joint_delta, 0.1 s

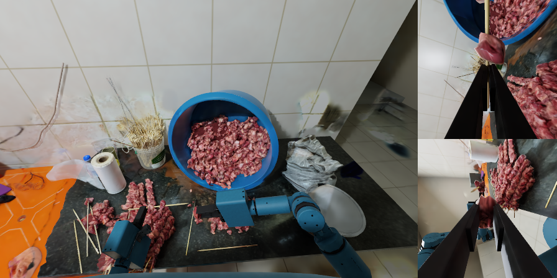R joints 116 -91 50 106 57 -65 -123, 359 18 249, 9 94 -33, -3 -33 -94, 16. L joints -70 -71 159 -110 103 66 -24, 393 227 199, 100 -8 0, -3 -34 -94, 2. Torso joints 317. Base. Camera 60 0 798, 77 -1 -63, 0 -100 1

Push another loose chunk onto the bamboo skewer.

R500500500500500500500486 L500500500500500500500498 B500500500
